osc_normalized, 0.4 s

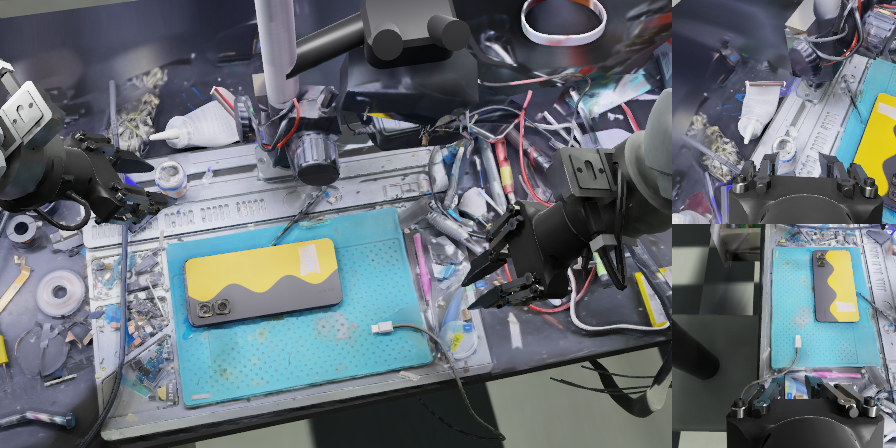R 386 -181 102, -1 46 -89, 100 3 0, 25. L 565 112 74, 25 -49 -83, -90 -44 -1, 47. Camera 111 -2 955, 40 -6 -92, -16 -99 0

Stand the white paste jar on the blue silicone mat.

[0.000, 0.000, 0.000, 0.000, 0.000, 0.000, 0.45, 0.047, 0.044, -0.008, -0.016, 0.002, 0.057, -0.03]
